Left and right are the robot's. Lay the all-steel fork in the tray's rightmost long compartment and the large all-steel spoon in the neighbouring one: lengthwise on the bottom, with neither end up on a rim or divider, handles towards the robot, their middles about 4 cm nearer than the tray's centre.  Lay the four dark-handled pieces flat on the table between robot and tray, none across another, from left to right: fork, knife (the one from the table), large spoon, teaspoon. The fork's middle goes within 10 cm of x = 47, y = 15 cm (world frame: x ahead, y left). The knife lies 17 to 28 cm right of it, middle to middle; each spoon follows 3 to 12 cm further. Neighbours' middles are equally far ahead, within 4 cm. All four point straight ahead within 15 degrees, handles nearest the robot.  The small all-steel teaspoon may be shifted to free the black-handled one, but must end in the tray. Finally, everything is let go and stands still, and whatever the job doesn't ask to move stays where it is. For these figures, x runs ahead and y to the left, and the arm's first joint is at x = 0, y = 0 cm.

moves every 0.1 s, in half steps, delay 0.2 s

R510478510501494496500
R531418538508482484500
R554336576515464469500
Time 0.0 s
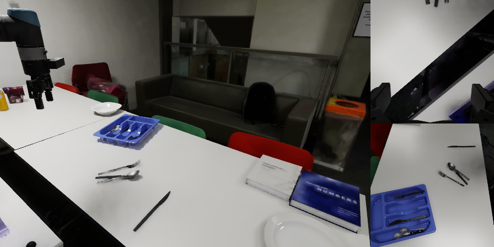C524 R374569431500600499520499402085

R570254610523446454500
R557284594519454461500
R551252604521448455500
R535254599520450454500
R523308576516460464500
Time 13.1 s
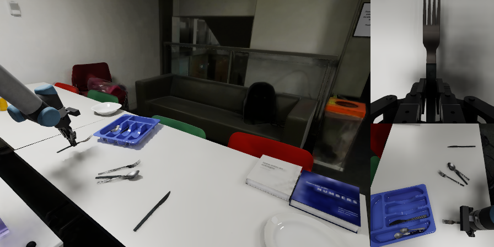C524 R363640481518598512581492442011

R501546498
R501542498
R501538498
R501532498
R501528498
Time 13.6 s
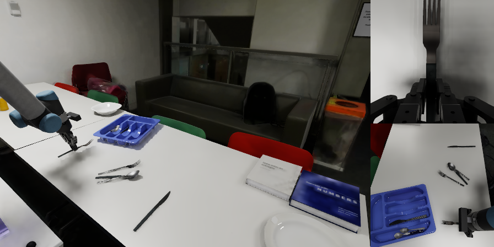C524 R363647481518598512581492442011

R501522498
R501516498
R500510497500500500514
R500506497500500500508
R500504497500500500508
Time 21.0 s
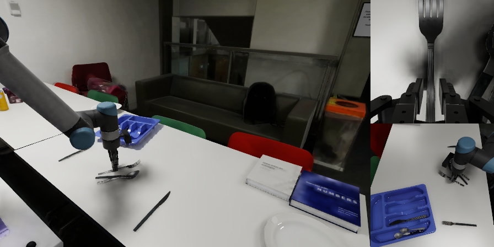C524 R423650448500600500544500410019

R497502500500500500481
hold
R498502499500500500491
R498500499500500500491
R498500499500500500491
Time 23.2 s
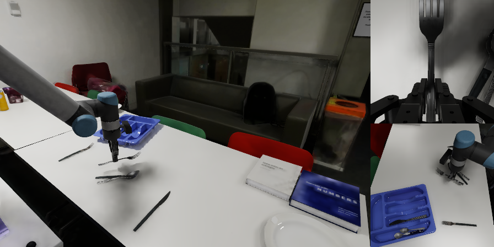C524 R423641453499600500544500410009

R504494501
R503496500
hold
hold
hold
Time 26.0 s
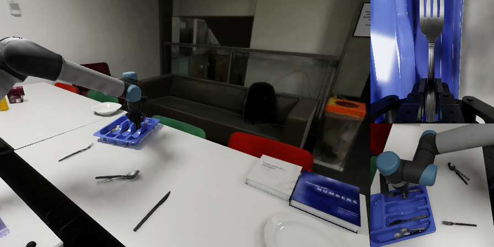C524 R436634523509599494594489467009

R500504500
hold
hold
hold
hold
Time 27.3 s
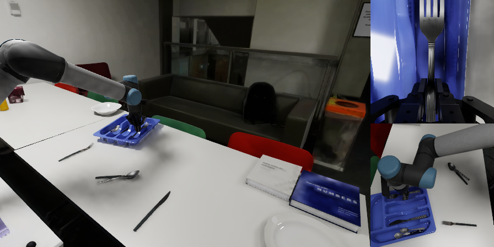C524 R436640524509599494594490467009

R498542496
R497536497
R497530497
R497524497
R500518497
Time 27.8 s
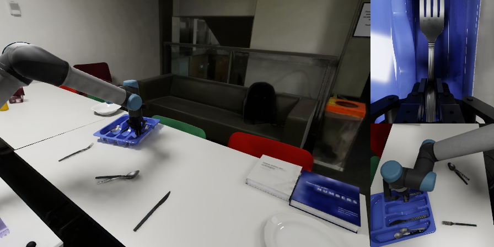C524 R436646524509599494594490467009

R500514497
R500510497500502500514
R497506497500502500508
R497506497500502500508
R497504497500500500508
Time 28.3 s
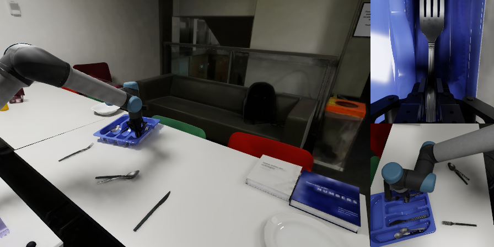C524 R436647524509599494594490467009

hold
hold
hold
hold
hold
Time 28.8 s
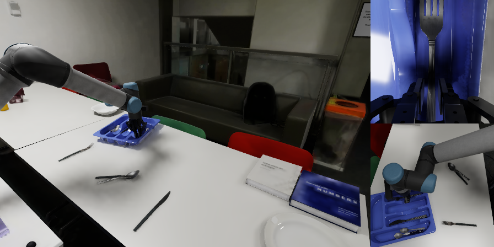C524 R436648523509599494594490467017

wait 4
R502458501
R502418501
R502410494
R502416488
R502438488
R502460491
R502476494
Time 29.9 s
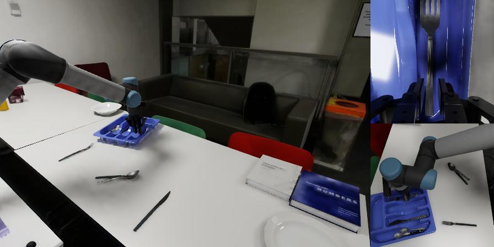C524 R436639522509599494594490467017

R501486496
R501492498
R501496498
hold
hold
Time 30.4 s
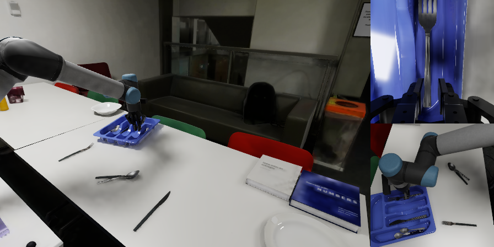C524 R436636522509599494594490467017

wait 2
R505498488500504500500
R517492451502514501500
R533484397503530503500
R545476332505548504500
R549470271506564505500
R538474306505554504500
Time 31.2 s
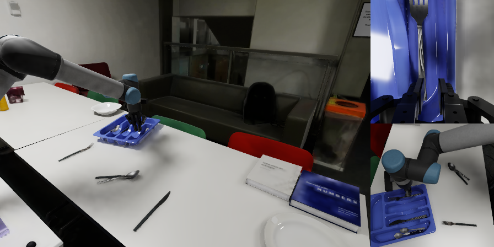C524 R438635514508600494591491460017

R526474270507564504500
R505478242507572504500
R498484291506560502500
R477488266507568504500
R454492260507572504500
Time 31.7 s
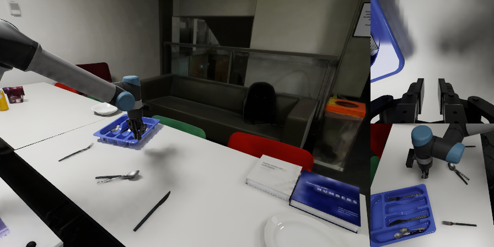C524 R443631479504600495573494432017

R433498251507578504500
R440500305506562502500
R430506323506558502500
R432510356506550502500
R441510386504540501500
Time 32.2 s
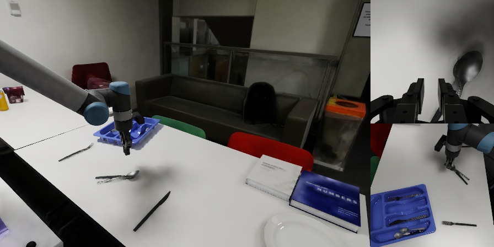C524 R436630445501600498545498411017

R457508423503528503500
R473504454502516501500
R487502479502508501500
R495502491
R498502496
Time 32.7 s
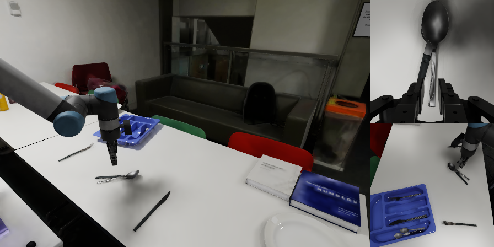C524 R429631432500600500530500405017

hold
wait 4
R494510498
R487520497
R481530495
R477536494
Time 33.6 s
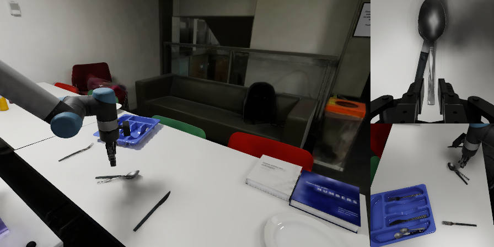C524 R428631431500600500529500404017

R474540491
R474540491
R474542491
R474544491
R474544491
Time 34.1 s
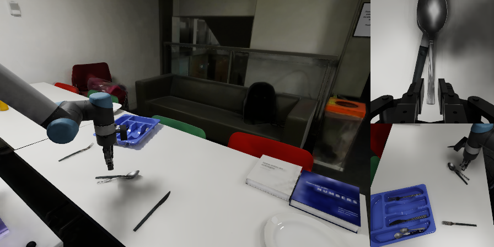C524 R425636430500600500529500404017

R472544493
R471544491
R472542493
R479534493
R485524496
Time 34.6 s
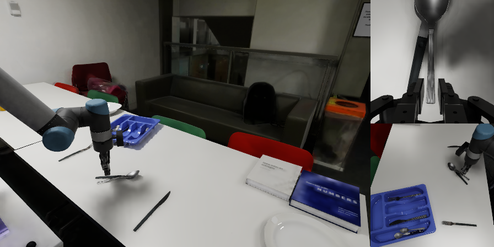C524 R421642429500600500529500404017

R491524498
R494526498
R496528499
R496530499
R498528499
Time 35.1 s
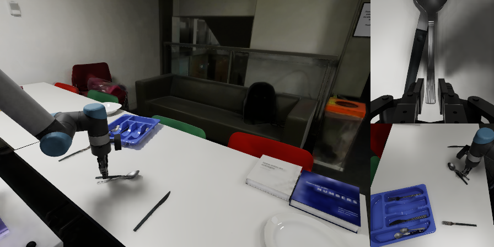C524 R420646429500600500529500404017

R498526499
R498522499
R498520499
R498516499
R497514500
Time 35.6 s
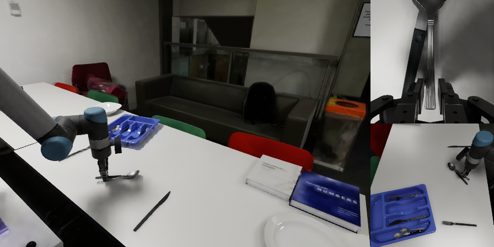C524 R420649429500600500529500404017

R497510500
R497508500
R498506499
R498506499
R498504499499500502483
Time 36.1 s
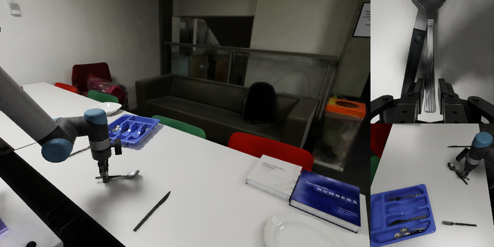C524 R420650428500600500529500404017

R498504499500500500483
R500502500500502500483
hold
R500500500500500500489
R500500500500500500489
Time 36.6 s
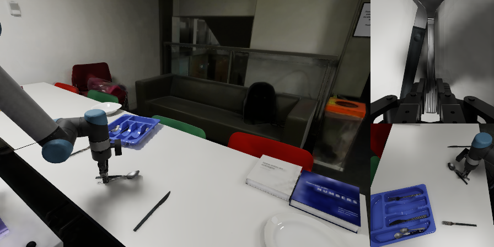C524 R420651428500600500529500404011

R500500500500500500489
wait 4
R500492500
R500484500
R500460500
R500436500
R501424514
R504420527
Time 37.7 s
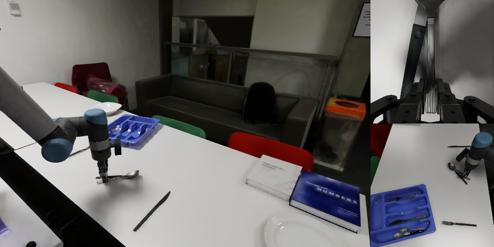C524 R419649428499600500529500404011

R504436527
R505454522
R504470514
R504482508
R503488505
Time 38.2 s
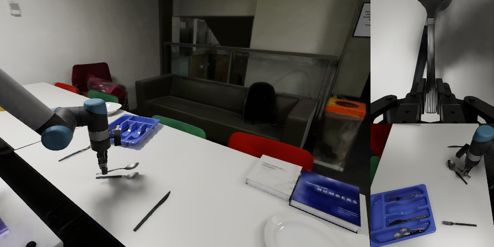C524 R419641431499600500529500404011

R505490504
R503494503
hold
hold
hold
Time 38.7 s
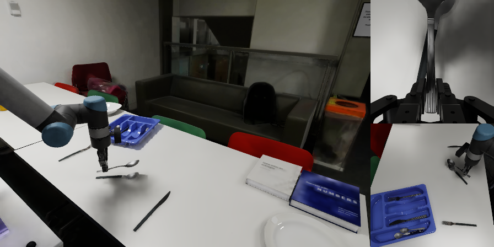C524 R419639432500600500529500404011

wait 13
R505498507500498500490
R517494530499490502490
R533490564499478502490
R549484608497462503490
R560478653497448503490
R565474698495436503490
